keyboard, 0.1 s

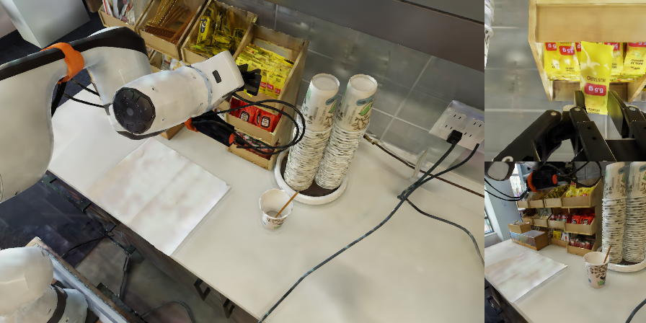R 18 456 568, 52 40 75, -83 2 56, 31. Camera 836, 0 82 57, 100 0 0

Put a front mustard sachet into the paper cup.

> x1
